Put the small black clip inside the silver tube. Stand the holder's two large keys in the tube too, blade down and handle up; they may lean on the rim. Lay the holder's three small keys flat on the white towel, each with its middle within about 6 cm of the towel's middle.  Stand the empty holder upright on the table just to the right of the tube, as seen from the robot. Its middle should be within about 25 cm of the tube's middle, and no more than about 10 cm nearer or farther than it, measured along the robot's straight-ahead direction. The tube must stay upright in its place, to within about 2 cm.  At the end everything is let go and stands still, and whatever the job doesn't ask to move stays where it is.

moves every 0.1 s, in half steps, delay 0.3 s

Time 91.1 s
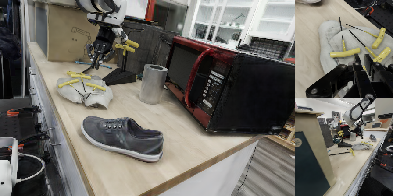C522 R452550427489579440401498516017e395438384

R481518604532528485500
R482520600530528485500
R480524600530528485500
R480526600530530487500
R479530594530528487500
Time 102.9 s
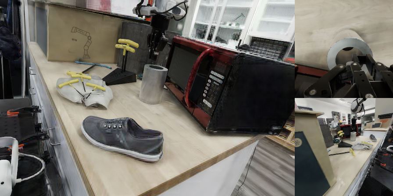C522 R509533436497600499453500588021e407442379

R527468494501504494490
R524470497501504494490
R518470499501502494490
R516470500501502494490
R514470500501502494490
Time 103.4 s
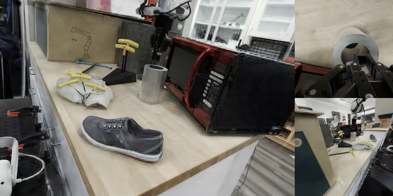C522 R512533435497600499455500589021e409443380

R514470500501502494490
R512474498
R506482497
R500490498
R494496499
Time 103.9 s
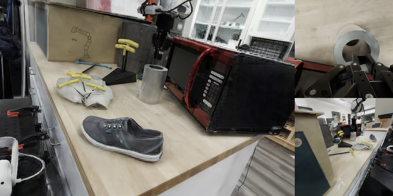C522 R514531435499600499455500589021e410443380

R492498499
R494498499
R493498497
R495500497
R495502497
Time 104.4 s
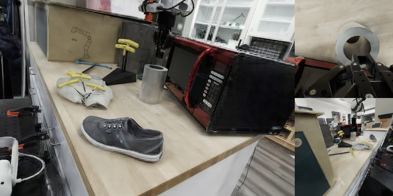C522 R515529435500600499455501590021e409443380

R495504497
R497504496
hold
hold
hold
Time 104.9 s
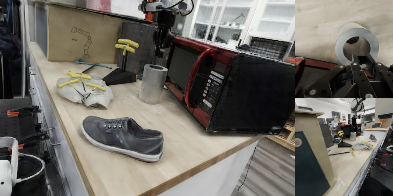C522 R514529435500600499455501590021e409443380

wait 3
R502526502
R502548502
R502552502
R504556501
R508550503
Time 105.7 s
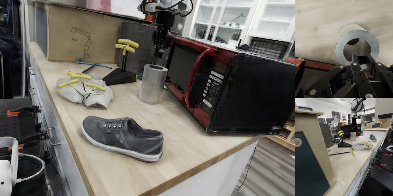C522 R514530434499600499456501590021e409443379

R511546504
R513536506
R513534506
R515530506
R515528506
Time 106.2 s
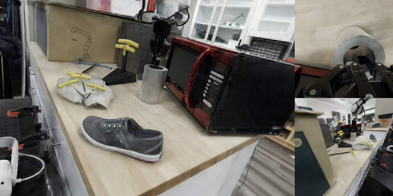C522 R513538434499600499456501590021e409443380

R515528506
R515530506
R515530506
R515524506
R515518506
